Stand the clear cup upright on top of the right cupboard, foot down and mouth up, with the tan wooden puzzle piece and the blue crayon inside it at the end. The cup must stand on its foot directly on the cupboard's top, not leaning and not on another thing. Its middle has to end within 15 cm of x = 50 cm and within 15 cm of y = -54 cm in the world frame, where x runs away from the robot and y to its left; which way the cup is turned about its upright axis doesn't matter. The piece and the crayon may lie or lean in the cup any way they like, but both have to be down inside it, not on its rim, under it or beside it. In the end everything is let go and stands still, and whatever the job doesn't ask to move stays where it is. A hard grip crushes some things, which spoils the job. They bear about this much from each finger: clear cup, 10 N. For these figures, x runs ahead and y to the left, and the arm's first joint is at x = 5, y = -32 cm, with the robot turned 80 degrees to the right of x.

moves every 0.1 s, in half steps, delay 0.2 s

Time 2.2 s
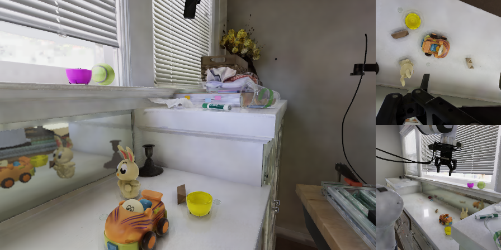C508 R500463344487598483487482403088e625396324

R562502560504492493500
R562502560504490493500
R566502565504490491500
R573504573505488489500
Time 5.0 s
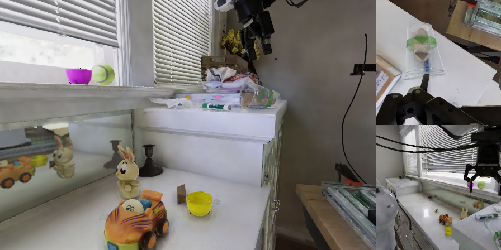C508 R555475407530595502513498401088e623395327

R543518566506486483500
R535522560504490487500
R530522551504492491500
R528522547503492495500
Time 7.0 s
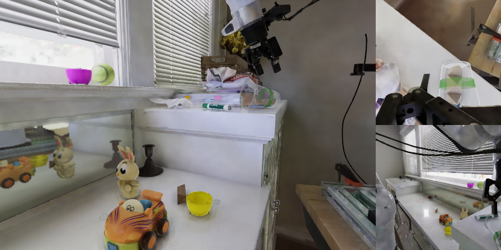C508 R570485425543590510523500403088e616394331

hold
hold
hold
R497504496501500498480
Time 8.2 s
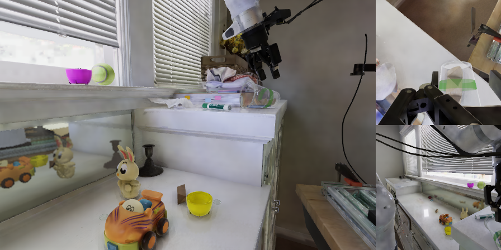C508 R570488425544589510524499403068e616394331

R496518496502506501500
R497516496502506501500
R497518496502506501500
R499518497502506501500
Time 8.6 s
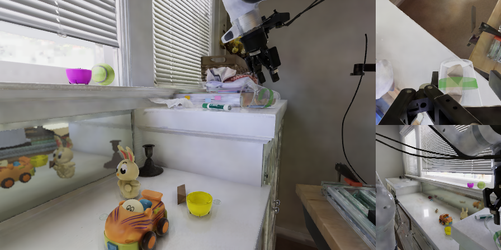C508 R569490424544589510525499403068e615394331

R498516499502506501500
R498518499504506500500
R498518499504506500500
R499518497503506499500
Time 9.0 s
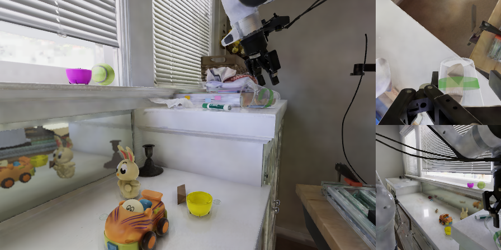C508 R569493424543590510525498403068e614394332

R499518497502506501500
R500518500502506501500
R500516500502506501500
R501518498503506499500
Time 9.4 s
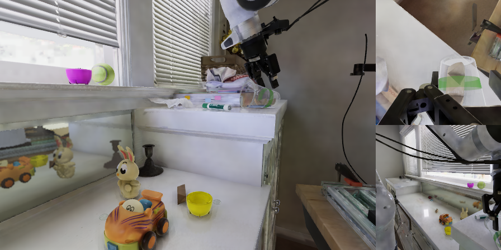C508 R569495424544589510525499403068e613394332

R499518497504506500500
R498518499504506500500
R498518499504506500500
R500518500502506501500
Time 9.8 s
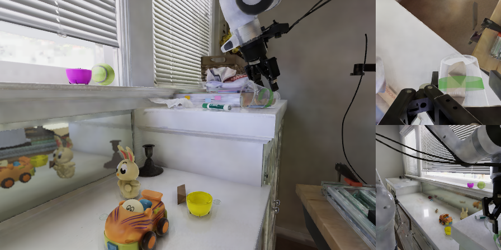C508 R569498424544589510525499403068e612394333

R500516500502506501500
R500516500503506499500
R501518498503506499500
R501516498503506499500
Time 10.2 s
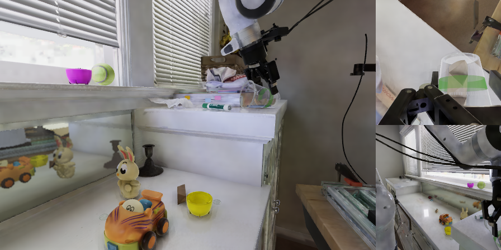C508 R569500424543590510525499403068e611394333

R500518500503506499500
R499518502504506502500
R499518502504506502500
R498520504504506502500
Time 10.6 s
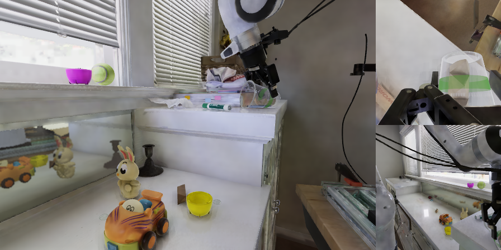C508 R569503424544589510525498403068e610394334

R498524504503506499500
R497526505503506499500
R500500500500500500500
R500500500
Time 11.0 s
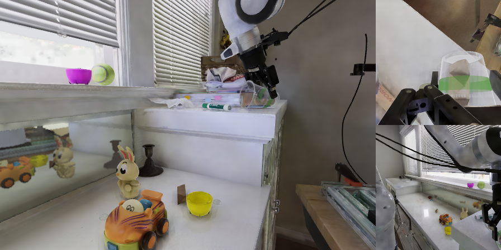C508 R569503425543590510525499403068e610394334

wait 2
R498488499498500504500
R496476498498500508500
R489462495495500520500
R482450491494502530500
R479450487492502534500
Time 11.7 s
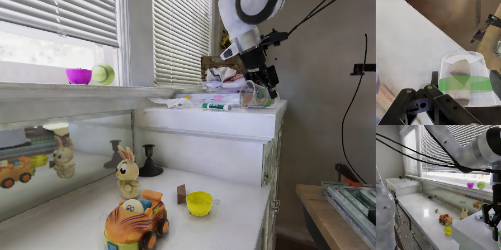C508 R569503425543590510526499403068e611394334

R480456486492502534500
R485470486495502524500
R488482487495502515500
R488492487496502509500
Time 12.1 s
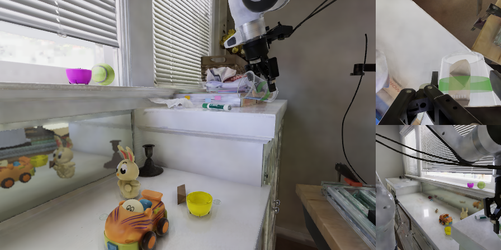C508 R567498425531595508526500403068e617394332

R491498487496500507500
R490498488497500505500
R492498489497502505500
R492496489497502505500
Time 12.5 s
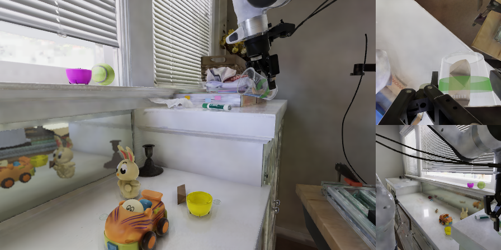C508 R567496425528596508526500403068e619395331

R496496491
R498496495
R500498496
hold
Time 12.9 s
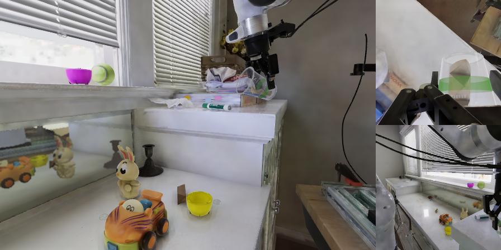C508 R566496424526596506525500403068e619395330

hold
hold
hold
hold
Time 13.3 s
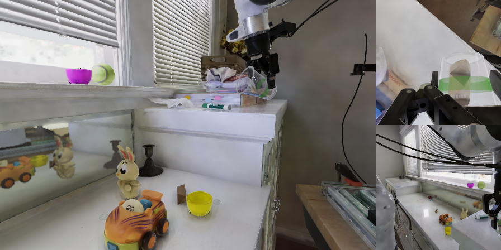C508 R566496423525597506525500403068e621395330

R493494496498502508500
R484488492497504519500
R474486489496506534500
R469484487498508544500
R468486484499510551500
R468488479498510553500
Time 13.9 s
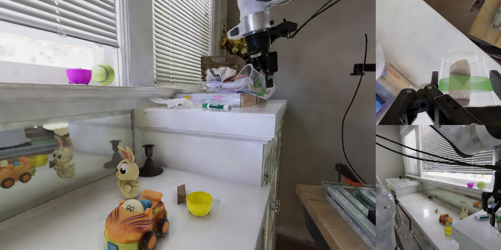C508 R563495422517599504522500403068e623396329

R469492478498510553500
R466494478498510553500
R466498478498510553500
R466500478498510553500
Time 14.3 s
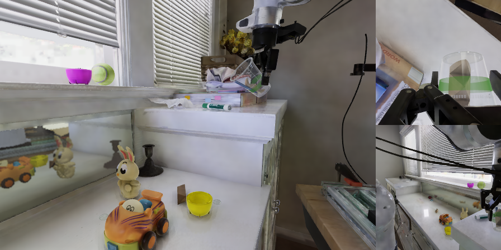C508 R558493420492600502516504401068e633399325

R468504479498510553500
R466504478498510553500
R465506480497510555500
R465508480497510555500
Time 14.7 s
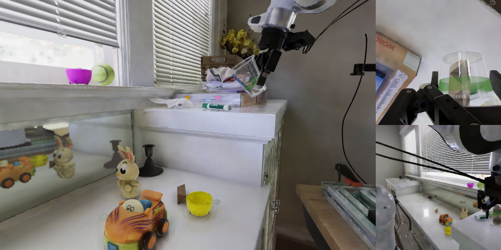C508 R554493418467594502509506401068e644404322

R467510481497510555500
R467510481497510555500
R469512482499508551500
R470512485498508548500
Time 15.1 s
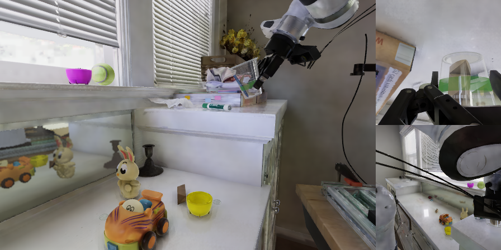C508 R550495416444583504501505400068e654411321

R475514487499506542500
R478516491499506538500
R482520495501504530500
R486520497502504523500
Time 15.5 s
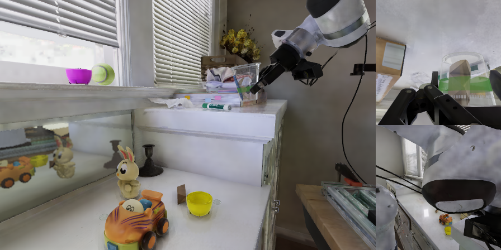C508 R547499414427569505495503400068e663420322

R490516502501502516500
R494514504502502510500
R496514507
R498516508
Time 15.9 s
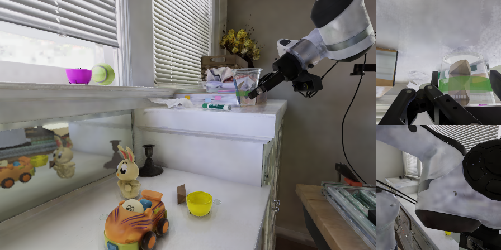C508 R546502413420560506494502400068e668426324

R498520508
R500522509
R501518507
R503514508
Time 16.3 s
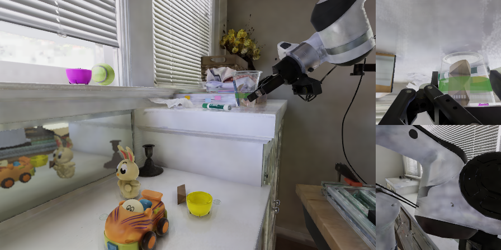C508 R545504412419559506493501400068e669427326

R504510511
R504508511
R504508511
R504508511
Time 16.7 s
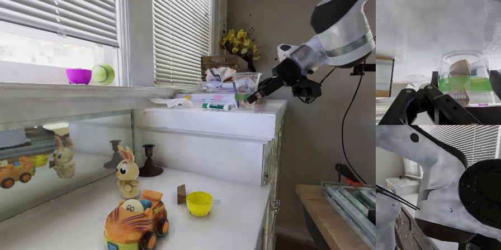C508 R545505412419558506493501400068e669428327

R503508508
R504506506
R502504505
R504504504
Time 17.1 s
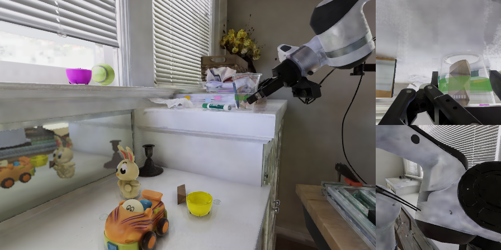C508 R545505413419558507493502400068e670428327

R503504504
R503504504
R503504504
R503504504
R504504502
R502504501
R503504499
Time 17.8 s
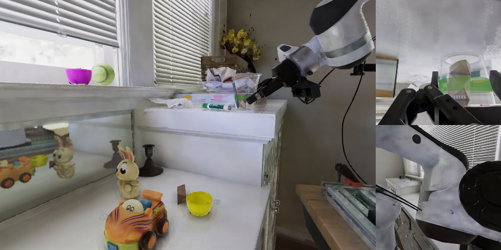C508 R545505414419558507493503400068e669427328

R503504499
hold
hold
R498492499
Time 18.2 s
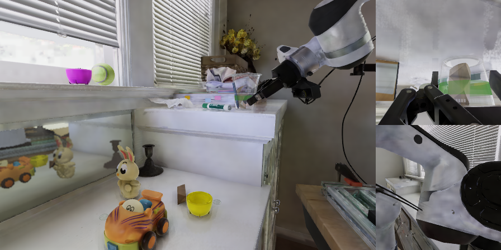C508 R545506414420559507493503400068e669427328

R496492498
R496492498
R496492498
R496492498
R496492498
R498492499501500503520
R499492497501500503520
R515484496499500502517
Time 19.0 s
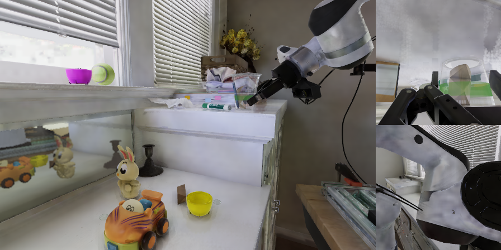C508 R545506414420559507493503400069e669426328

R531474496500500500508
R549462491
R563450491
R561446490
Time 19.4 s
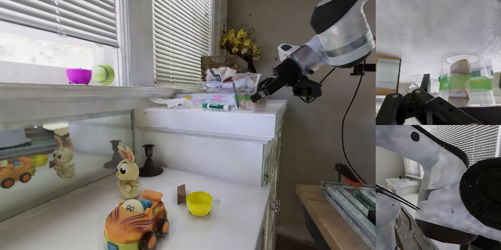C508 R547504414419558508493503400088e669428325

R555446489
R534462490
R517480488
R505494489495500497500
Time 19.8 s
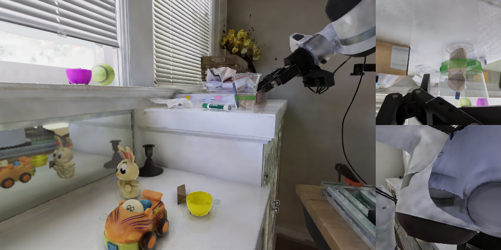C508 R555496414419558509493505400088e670430313

R503502490493500496500
R503504490493500496500
R502504492493500496500
R503504495496500496500
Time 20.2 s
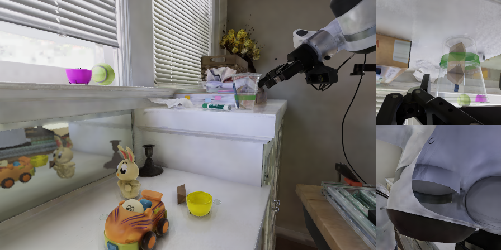C508 R556494413418557509493505400088e670431310

R505504498
R506504501
R506504501
R504504502
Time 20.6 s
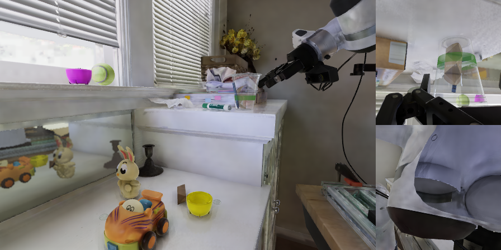C508 R556494412419558507493503400088e670431310

R504504502
hold
hold
hold
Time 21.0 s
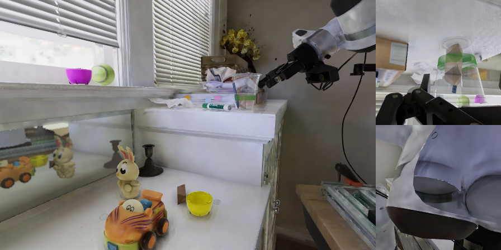C508 R556494413419559507493503400088e670431310

hold
hold
hold
hold
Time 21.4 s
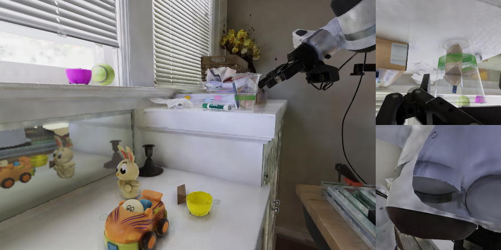C508 R556494413419559507493503400088e670431310

hold
hold
hold
hold
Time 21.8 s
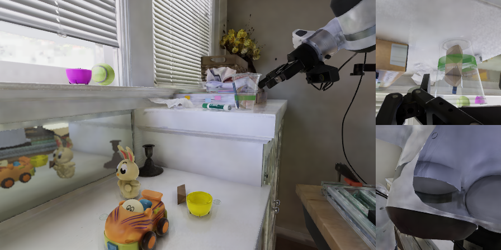C508 R556495413420559507493503400088e670431310

hold
hold
hold
hold
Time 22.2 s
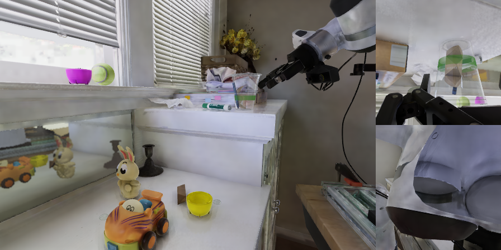C508 R556495413420559507493503400088e670430310

done
